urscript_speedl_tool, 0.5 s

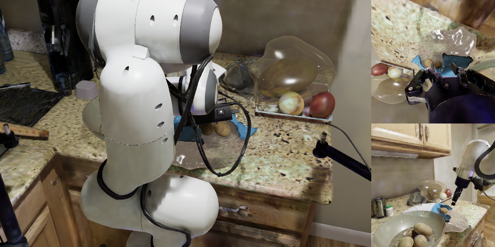R 63 732 1016, 15 91 38, -98 17 -4, 60. Camera 866, 0 59 81, 100 0 0

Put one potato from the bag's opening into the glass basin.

speedl(in_tool([-0.026, -0.055, 0.071, 0.03, -0.16, 0.05]), a=5)
rq_move(80)
